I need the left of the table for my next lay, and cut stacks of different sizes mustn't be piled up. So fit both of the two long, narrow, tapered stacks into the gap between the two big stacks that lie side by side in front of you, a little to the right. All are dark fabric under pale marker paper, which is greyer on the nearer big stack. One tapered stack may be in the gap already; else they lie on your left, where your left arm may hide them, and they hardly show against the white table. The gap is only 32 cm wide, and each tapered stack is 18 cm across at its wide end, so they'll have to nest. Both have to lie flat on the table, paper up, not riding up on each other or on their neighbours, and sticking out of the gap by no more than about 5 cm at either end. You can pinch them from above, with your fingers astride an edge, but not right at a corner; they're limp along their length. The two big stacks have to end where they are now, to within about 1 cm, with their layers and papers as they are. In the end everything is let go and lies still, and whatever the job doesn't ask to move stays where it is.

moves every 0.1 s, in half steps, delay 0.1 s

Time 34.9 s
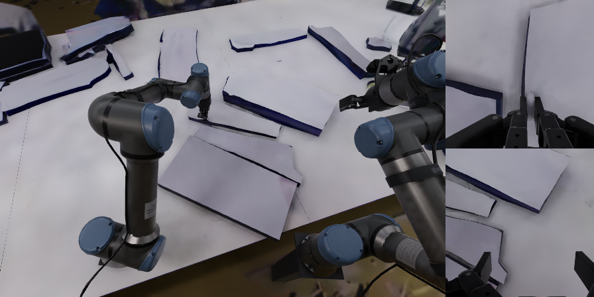C557 R608646383500588547600501499088 L476740452500600501528499596009

L534504490
L530504491
L528504491
L530504489
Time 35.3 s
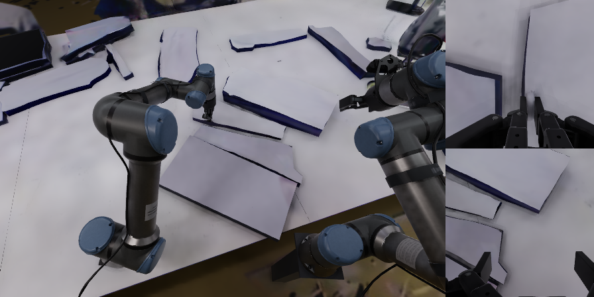C557 R608646383500588547600501499088 L482740450499600500529500596009

L533504488
L533504488500502500491
L531504487
L533504488
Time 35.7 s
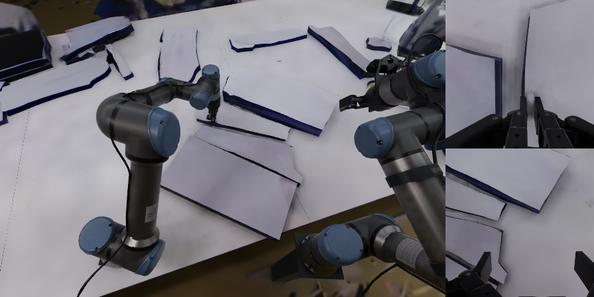C557 R608646383500588547600501499088 L488739448499600500530500596009

L533504488
L531504487
L529504487
L529504487
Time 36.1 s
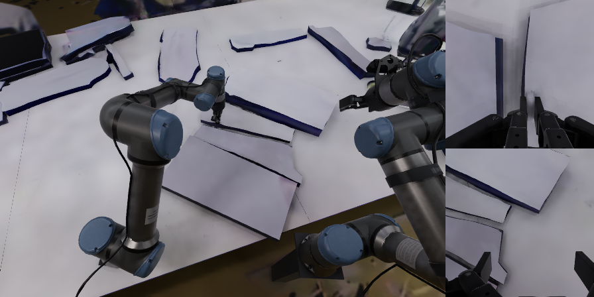C557 R608646383500588547600501499088 L494739446499600500530500595009

L531506485
L531506485
L531504485
L531504485
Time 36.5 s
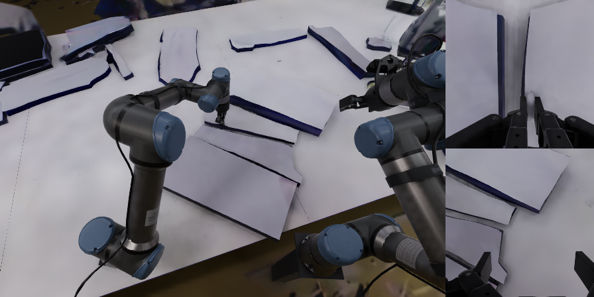C557 R608646383500588547600501499088 L498739444499600500530500595009

L531504485
L529506487
L527504487
L525504488500498500491
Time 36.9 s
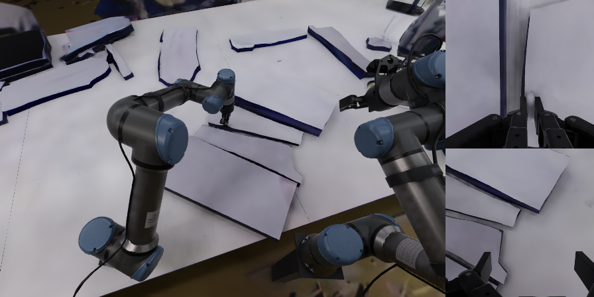C557 R608646383500588547600501499088 L504739442499600500530500595009

L523504488
L520506489
L518504491
L518504493
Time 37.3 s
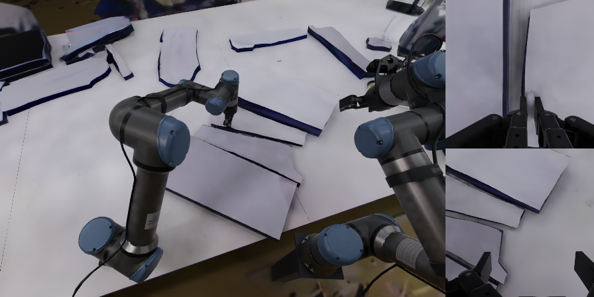C557 R608646383500588547600501499088 L507739440499600501529500596009

L516504493
L514506492
L512504492
L511504494
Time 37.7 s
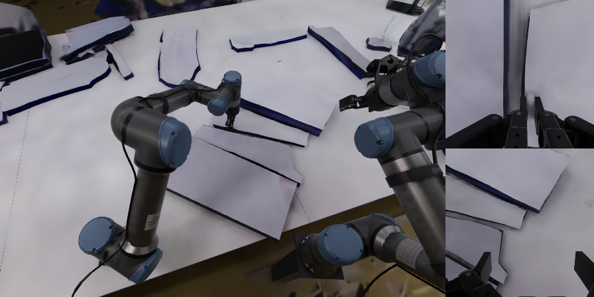C557 R608646383500588547600501499088 L510739439499600501529500596009

L511504494500498500491
L509506494
L509506496
L507506495
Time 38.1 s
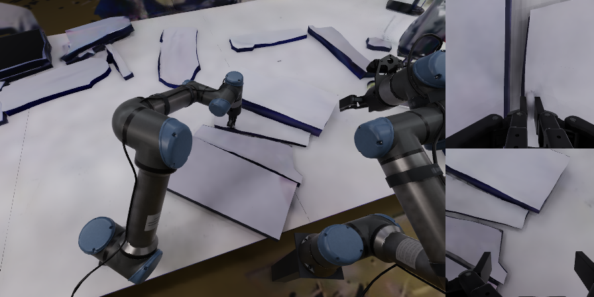C557 R608646383500588547600501499088 L512739438500600501528499596009

L507506495
L505504495
L507504495
L507504495
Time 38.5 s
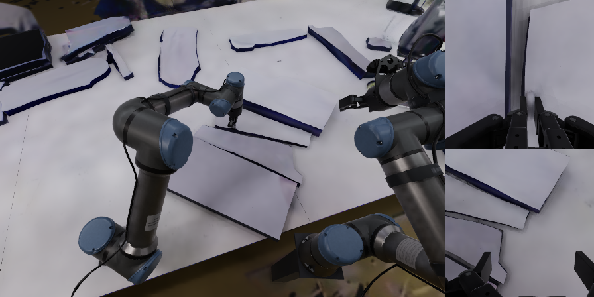C557 R608646383500588547600501499088 L513740438500600501528499596009

L507504495
L505504495
L505504495
L507504497
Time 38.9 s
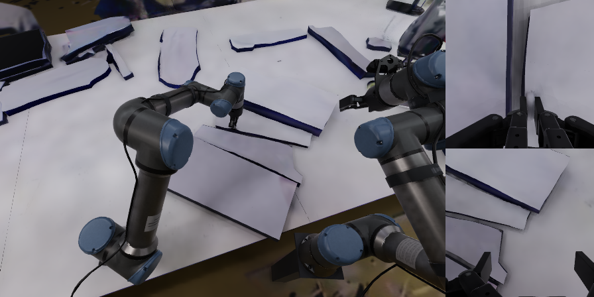C557 R608646383500588547600501499088 L513739437500600501528499596009

L507504497
L507504497
L505506495
L505506497
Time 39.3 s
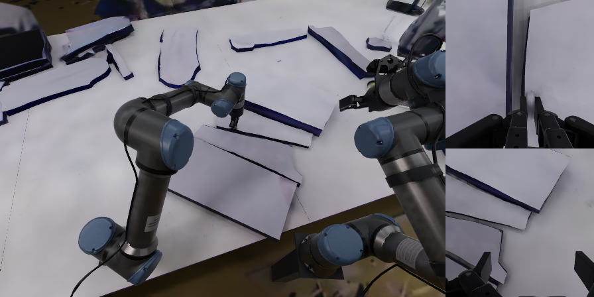C557 R608646383500588547600501499088 L514739437500600501528499596009

L503506496
L502504498
L500504498
L500504498
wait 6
L502494502498498500514
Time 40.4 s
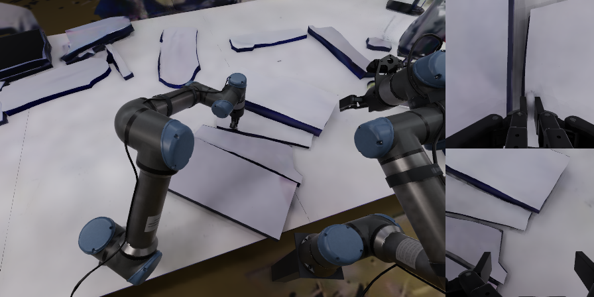C557 R608646383500588547600501499088 L515740436499600501528500596009

L502488502498498500507
L503450507500500500507
L501416508
L482388487502500500540
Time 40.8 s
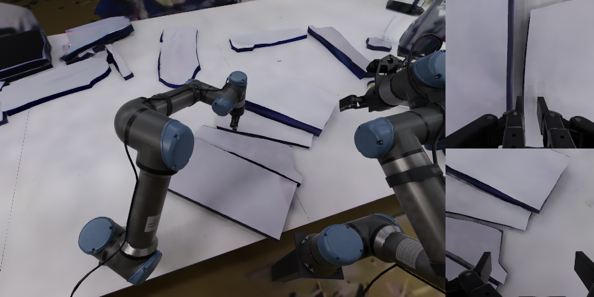C557 R608646383500588547600501499088 L515733437499600500528501596016

L464390461500500498540
L450394442500500498540
L450396442500500498540
L450396442502498500540
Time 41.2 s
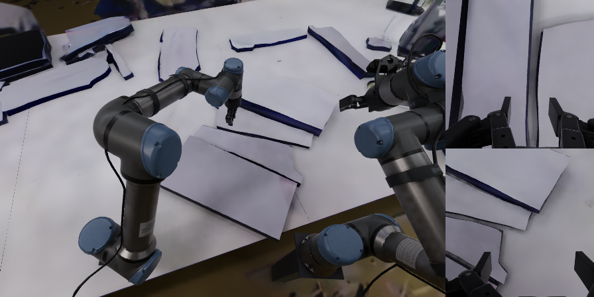C557 R608646383500588547600501499088 L509717429500600500528501596049

L450396442502498500532
L448396442502500500519
L448396442500500500506
L466432463
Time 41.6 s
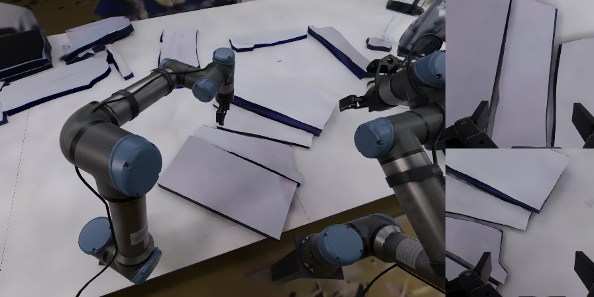C557 R608646383500588547600501499088 L500698418499600500528500596087

L486470485
hold
hold
hold
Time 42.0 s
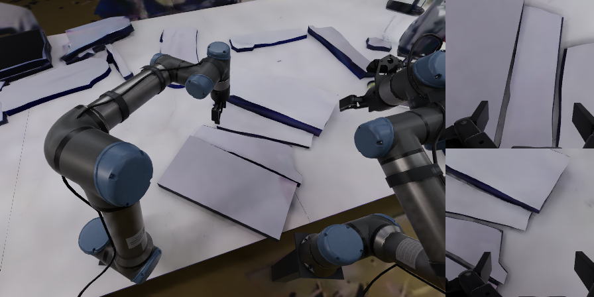C557 R608646383500588547600501499088 L497692415499600500528500596088

hold
hold
hold
hold
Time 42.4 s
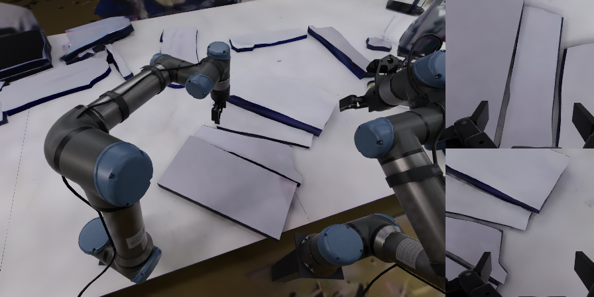C557 R608646383500588547600501499088 L497692415499600500528500596088

hold
hold
hold
hold
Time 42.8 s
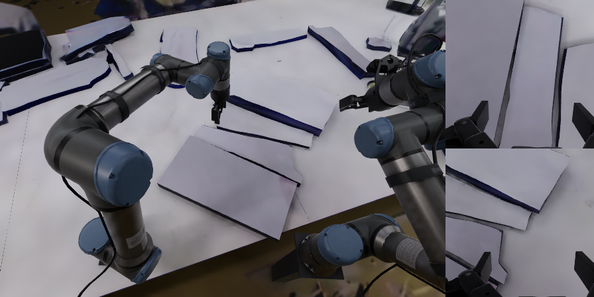C557 R608646383500588547600501499088 L497692415499600500528500596088

hold
hold
hold
hold
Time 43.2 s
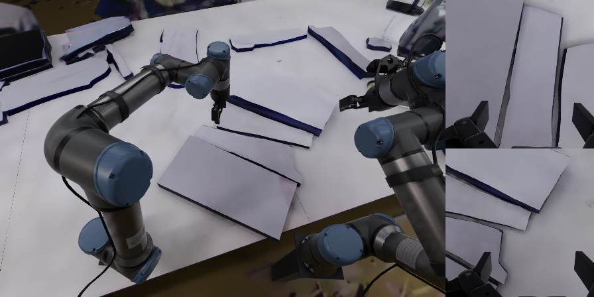C557 R608646383500588547600501499088 L497692415499600500528500596088

done
